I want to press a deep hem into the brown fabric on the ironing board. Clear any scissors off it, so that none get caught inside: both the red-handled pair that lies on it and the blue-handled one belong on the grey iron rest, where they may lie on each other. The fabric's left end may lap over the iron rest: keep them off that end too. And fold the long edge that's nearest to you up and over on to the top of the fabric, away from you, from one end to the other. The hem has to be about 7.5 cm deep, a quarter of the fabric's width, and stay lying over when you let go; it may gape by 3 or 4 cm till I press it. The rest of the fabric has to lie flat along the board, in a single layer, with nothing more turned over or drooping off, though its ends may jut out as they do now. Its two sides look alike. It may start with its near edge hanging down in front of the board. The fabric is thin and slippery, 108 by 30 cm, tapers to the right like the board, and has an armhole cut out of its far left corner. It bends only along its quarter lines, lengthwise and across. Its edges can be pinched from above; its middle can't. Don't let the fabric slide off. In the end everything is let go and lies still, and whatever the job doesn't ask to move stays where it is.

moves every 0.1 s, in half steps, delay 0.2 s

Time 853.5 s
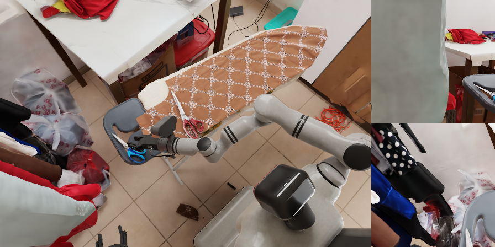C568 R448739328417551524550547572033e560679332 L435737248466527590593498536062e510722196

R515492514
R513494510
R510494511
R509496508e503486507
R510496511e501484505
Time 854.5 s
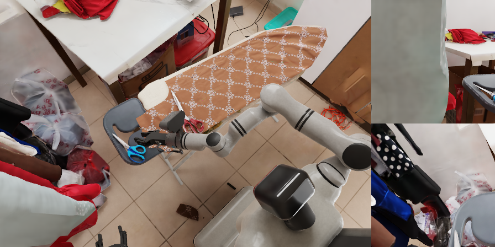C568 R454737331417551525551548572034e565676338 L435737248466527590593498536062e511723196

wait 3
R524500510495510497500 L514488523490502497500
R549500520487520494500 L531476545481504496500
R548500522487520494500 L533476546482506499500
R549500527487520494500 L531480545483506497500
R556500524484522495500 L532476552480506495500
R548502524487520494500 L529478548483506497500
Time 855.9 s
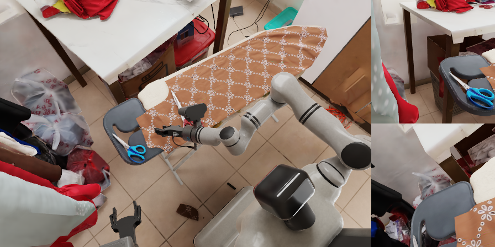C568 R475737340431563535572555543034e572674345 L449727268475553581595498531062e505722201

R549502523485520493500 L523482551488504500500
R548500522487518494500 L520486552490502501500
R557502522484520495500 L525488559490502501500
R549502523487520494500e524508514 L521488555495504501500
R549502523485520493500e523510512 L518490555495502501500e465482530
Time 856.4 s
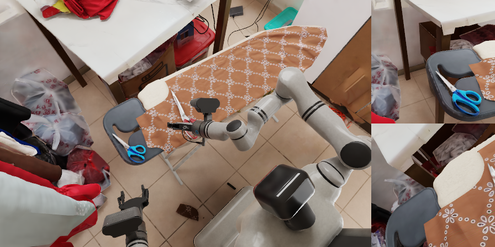C568 R487737345440571537580556522034e576673348 L455724281478563575596499530062e494718207

R557504518483520494500 L523494563492500498500e461476537
R551504519487518494500 L518488555495502501500
R550502521487520494500 L516492554493502500500
R555500521484522492500 L521498562491502499500
R550502521485518493500 L522494557493502500500
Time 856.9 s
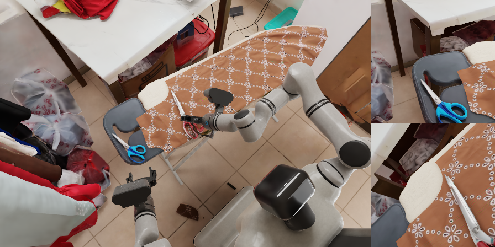C568 R500737350450578538585553501034e583674352 L461723295479567571596499529062e486714217

R550502521487518494500 L525500555494502499500e481476543
R558502521485522493500 L528504561492502498500e482474545
R549500520487520494500e525508508 L522500553493502500500
R550500518487518494500e528510508 L524502554496498502500
R557504518483522494500 L532510559499496502500
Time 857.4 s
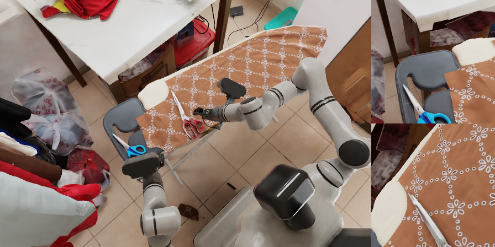C568 R513737355461585535585548479034e589672355 L467723310482573566596499528062e482708230

R551504519485520493500 L535508554
R550502521485520493500 L535510551503496502495
R556502520483520494500 L537516555503492502495
R550502521487518494500 L537514550503494502500e517502529
R552502522487520494500 L538516549505494503500e513498524
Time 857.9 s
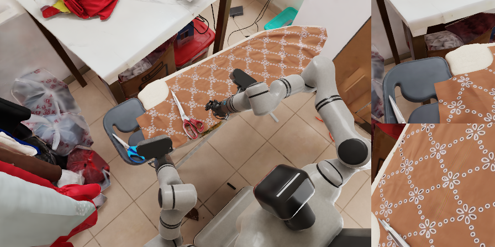C568 R525738359471591529582539459034e596672357 L474726323477573565595502532060e485708240

R556500520484522495500 L537520550504492505500
R551500519487520494500 L536518545502494504500
R551502519485520493500e527506502 L540518545503494502493
R556500520484522492500e529508501 L543522549505494503493e513490529
R552502518485518493500 L541520544503496502495e502482527
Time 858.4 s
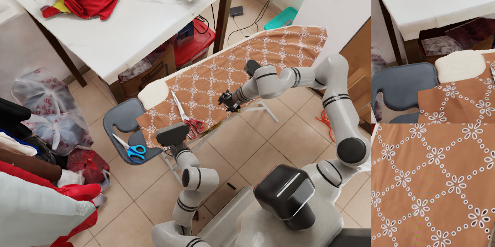C568 R538738364479595521575530441034e605671358 L483731335471570565592503539057e491709248

R549502516486518496500 L533516543503494507500
R552502518484520495500 L531518545503492507500
R550502518487518494500 L544518543503498502500e519484535
R527500509493510496500 L525508524e496476523
R522500506493508496500 L515504521501498503494
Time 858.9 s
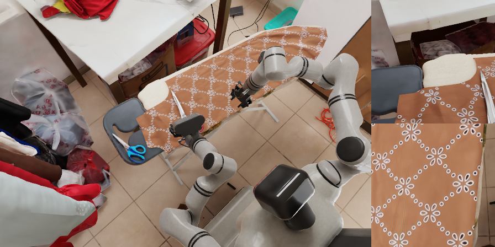C568 R551738369487598511564517425034e612672359 L492737346465568565589504544051e497707255

R522498506492508498500 L511508521501496503494
R523498509494510499500 L524510522501498503496
R520500505494508499500 L517508518e495474520
R517500503495506497500 L517506515e486468520
R512500503497504498500 L503498514502500504500
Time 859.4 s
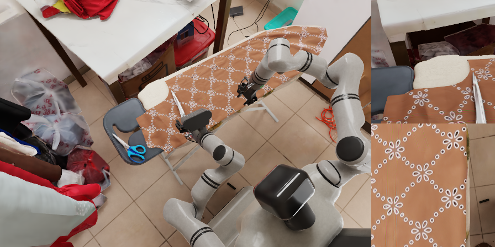C568 R557738371490599507558511420034e615671359 L497740351462567564588505547045e498704260

R510500503497504501500 L504500509
R510500503497504501500 L508504510e492476514
R510500503497504498500 L509504508500498500500e490468517
R509500501 L501498510
R506500501498502499500 L502500508
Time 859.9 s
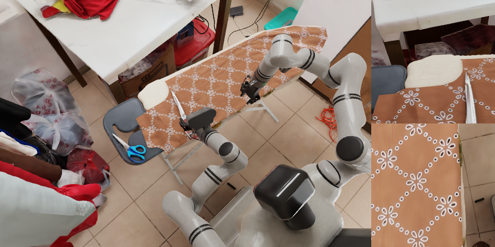C568 R560738372491600504555508417034e616670358 L500741353461566564588505548045e497699263

R503500499 L502502504
L504500500e492486505
Le492486505
L499496502
hold
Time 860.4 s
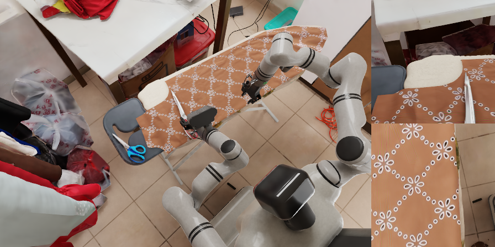C568 R561738373492600503554507416034e616670358 L500741354461566564587505548045e497696265

hold
hold
hold
hold
hold
hold
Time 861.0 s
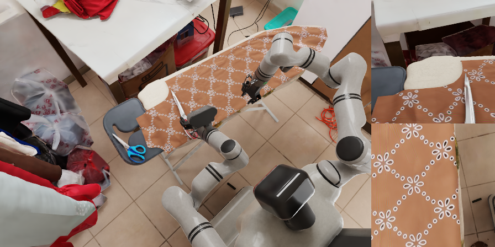C568 R561738373492600503554507416034e616670358 L500741354461566564587505548045e496695265

L489516519
L480530533
L482528526
L492524521502500501500e498480511
L493524519e494474513
L488516516
L487512513
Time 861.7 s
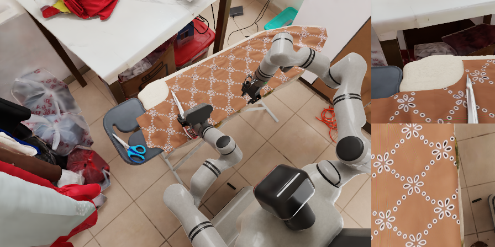C568 R561738372492600503554507416034e616670358 L497747360460565565587505548045e497693266

L494512506
L501512503e497476510
L502514501e496472511
L493508503
L492510502
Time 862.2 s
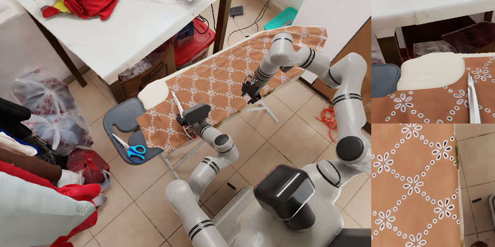C568 R561738372492600503554507416034e616670358 L496751362460565565587505548045e496690268

L497516501
L498512499e501490505
L499506497e499486506
L496496502
hold
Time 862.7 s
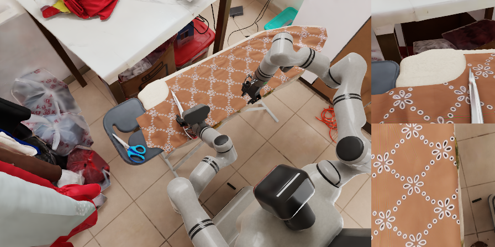C568 R561738372492600503554507416034e616670358 L496754362460565565587505548045e497688269

hold
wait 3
L500504500
L500506500
L500508500
L500508500
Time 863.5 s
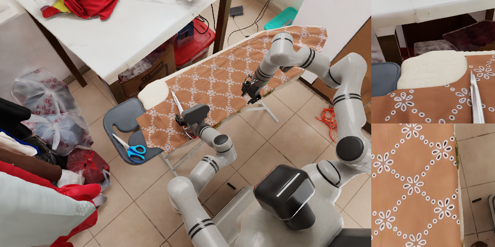C568 R561738372492600503554507416034e616670358 L495754363460565565587506549045e496687269

L499508497e500486507
L501508498e500482507
L498500503
L497504501
L497506501
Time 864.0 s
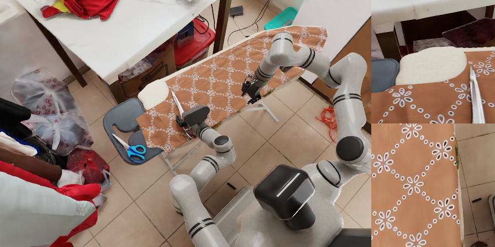C568 R561738372492600503554507416034e616670358 L495756362460565565587505548045e497686270

L498508499
L499510497
L499510497e502492504
L500500500
L500500500500500500500
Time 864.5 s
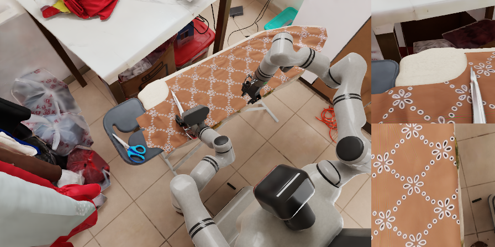C568 R561738372492600503554507416034e616670358 L495756363460564565587506548045e497686270

hold
hold
hold
L501502498
hold
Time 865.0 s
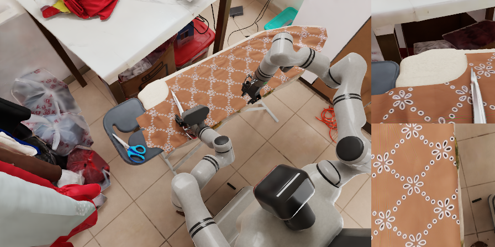C568 R561738372492600503554507416034e616670358 L495756363460564565587506548045e497685271

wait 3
L501500498500500500460
L501500498500500500460
L500500500500500500467
L499500502500500500477
L500500500500500500477
L500500500500500500477
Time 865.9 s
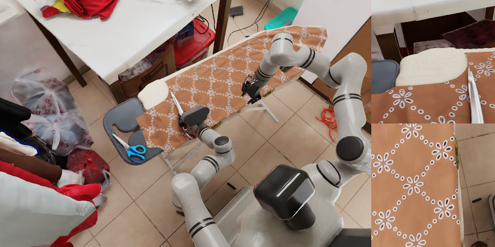C568 R561738372492600503554507416034e616670358 L495756363460564565587506548024e497685271

L500484500
L500468500
L498444503
L494426506
L492418505
L492418505
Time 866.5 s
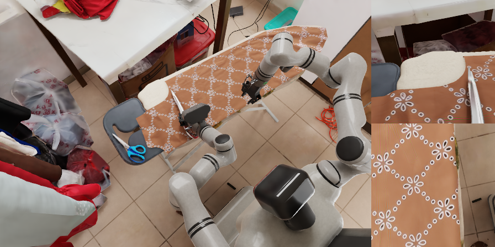C568 R561738372492600503554507416034e616670358 L496750362460565565587505548024e495681271

L492448505
L494476506e497498498
L496494502
L498496503
L499496502
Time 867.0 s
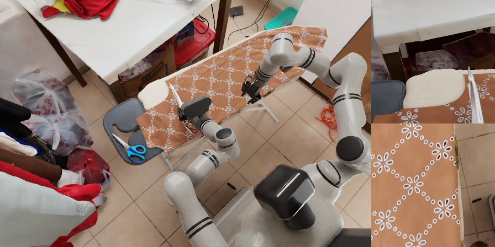C568 R561738372492600503554507416034e616670358 L495739363460565565587506548024e493675271

L498494503
L498494503
L499496502
hold
hold
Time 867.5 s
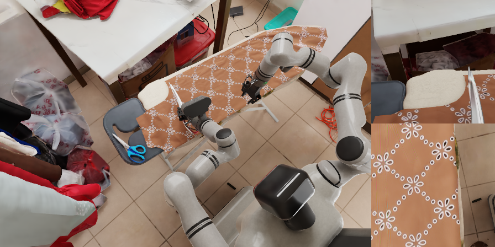C568 R561738372492600503554507416034e616670358 L495739363460564565587506548024e492675271

hold
L472498492500502500490
L443500487499506497490
L416500480
L438500483501500498490
L445502486501502498490
L439504484499506497490
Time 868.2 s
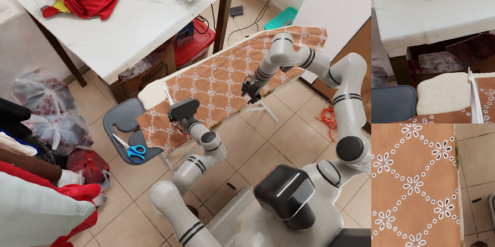C568 R561738372492600503554507416034e616670358 L485738361462565566589505546024e485675265

L417502478498504499490
L442500484e470510461
L447502484499502497490e474512461
L440504483500504496490
L418504477500502496490
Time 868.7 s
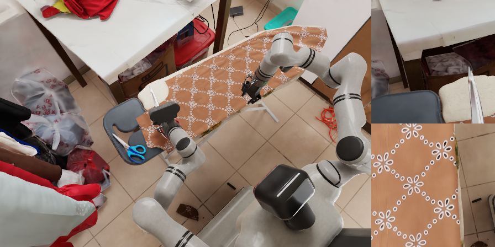C568 R561738372492600503554507416034e616670358 L472738358467565568591504541024e476674255

L441498486
L444498485499500497490
L441500486499504497490
L418500477500502496490e483500462
L445502483e489506472
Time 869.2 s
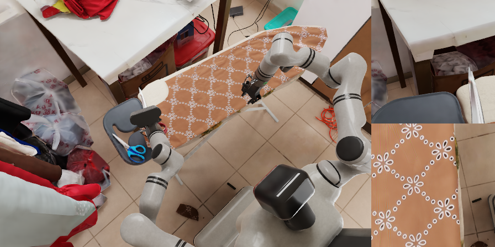C568 R561738372492600503554507416034e616670358 L458738354471566569593502537024e471673246

L448510485500498496490
L447516487501504498490
L433516479
L455514482500498496490
L468516490
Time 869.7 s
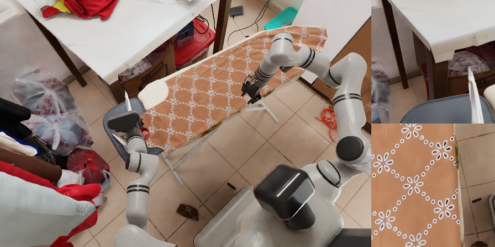C568 R561738372492600503554507416034e616670358 L442739351474566570594502534024e468674241

L474518493
L477520491
L484516495
L486512496
L489510498
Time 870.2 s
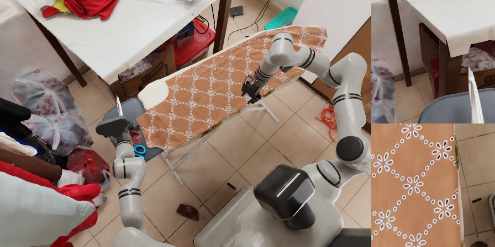C568 R561738372492600503554507416034e616670358 L434743348474567570594501534024e468676239

L489510496
L489510496
L489510496
L492508498
L496506500
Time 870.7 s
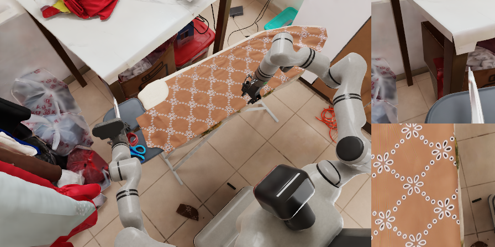C568 R561738372492600503554507416034e616670358 L431745347474567570594501534023e468678240

hold
hold
hold
hold
L500524500
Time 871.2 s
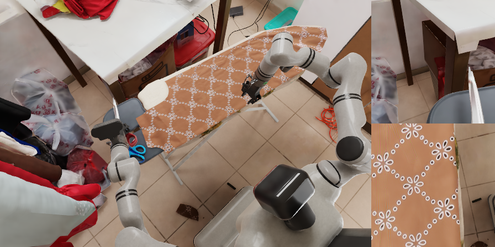C568 R561738372492600503554507416034e616670358 L430746347474567570594500534023e469679240

L501546498
L505552496
L505542499
L503530502
L503524502
L503512502
